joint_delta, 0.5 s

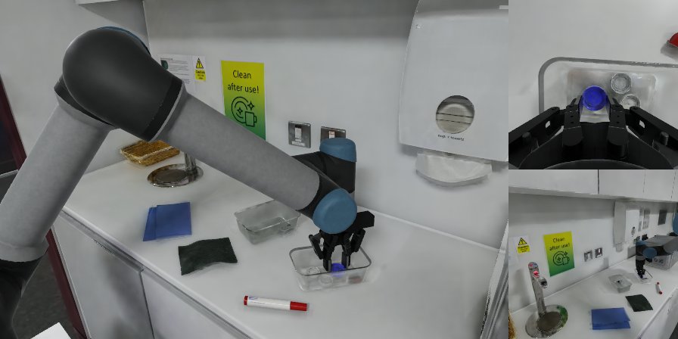R joints -210 -51 88 -128 -95 93, 646 -242 26, -4 -8 -100, -84 55 -1, 35. Camera 45 -556 573, 66 63 -41, 68 -73 -3

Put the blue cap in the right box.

R503469486545500503512
